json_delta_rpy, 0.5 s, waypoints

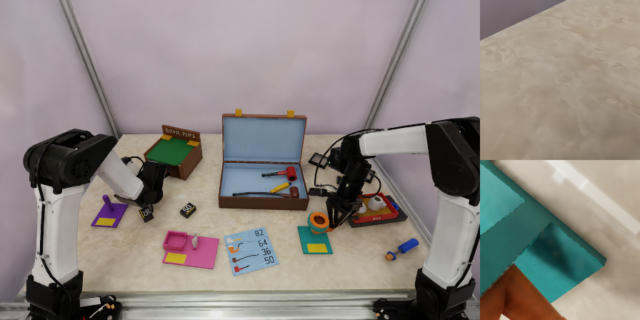R 230 -260 52, -43 27 -86, 48 -74 -47, 24. L 430 406 17, 64 66 -38, 72 -69 0, 56. Camera -172 28 638, 76 -1 -65, -1 -100 1

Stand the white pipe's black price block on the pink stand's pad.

{"right": {"position": {"x": 16.8, "y": -24.6, "z": 61.9}, "rotation": {"roll": -2.4, "pitch": 1.8, "yaw": -6.3}}, "left": {"position": {"x": -0.4, "y": 0.1, "z": -0.3}, "rotation": {"roll": 0.0, "pitch": 0.1, "yaw": 0.0}, "grip": 0.62}}
